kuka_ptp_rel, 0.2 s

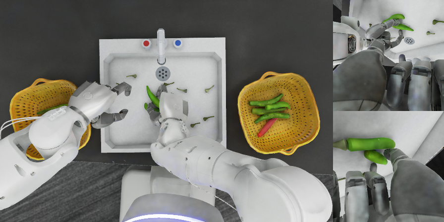R joints 90 3 -54 83 -8 -51 -28, 454 42 23, 13 39 -91, -81 57 14, 30, tips -46 -75 197, -45 -112 195, -24 -75 101, -4 -76 95, 16 -83 86. L joints 107 -55 -42 108 -69 -1 -13, 444 118 156, -3 -37 -93, 100 -9 0, 36, tips -47 71 200, -45 114 199, -21 73 101, -1 75 98, 17 80 87. Camera 435 -1 856, -2 1 -100, 1 -100 -1

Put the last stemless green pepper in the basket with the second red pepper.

R: PTP_REL {A1 -0.42, A2 0.17, A3 -0.07, A4 -0.46, A5 -0.01, A6 0.01, A7 0.10}
R: GRIP(28.5)
L: GRIP(37.7)
